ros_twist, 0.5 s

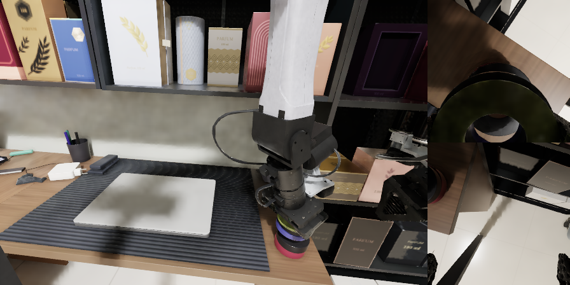R 207 -319 172, 39 11 -91, 27 -96 -1, 93. L 249 -154 81, 22 -33 -92, -84 -54 -1, 71. Camera -81 11 398, 92 7 -38, 9 -100 4

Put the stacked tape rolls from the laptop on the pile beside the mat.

right_twist: {linear: {x: -0.001, y: 0.000, z: 0.000}, angular: {x: 0.00, y: 0.00, z: 0.00}}
right_gripper: {position: 0.094}
left_twist: {linear: {x: 0.010, y: -0.018, z: -0.027}, angular: {x: 0.00, y: 0.00, z: 0.00}}
left_gripper: {position: 0.054}
